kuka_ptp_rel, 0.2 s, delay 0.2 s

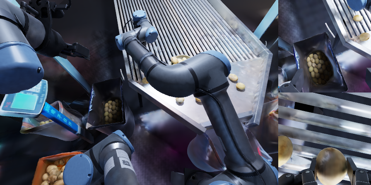R joints -54 -151 -42 -78 90 -88, 769 144 38, 0 0 -100, 84 54 0, 45. L joints -45 -53 -111 -85 70 41, 370 306 418, 46 -2 -89, -1 -100 2, 88. Camera 67 -1 755, 47 14 -87, 16 -98 -7

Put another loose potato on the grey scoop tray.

R: PTP_REL {A1 0.02, A2 0.25, A3 1.06, A4 -1.32, A5 0.00, A6 0.01}
R: GRIP(4.3)
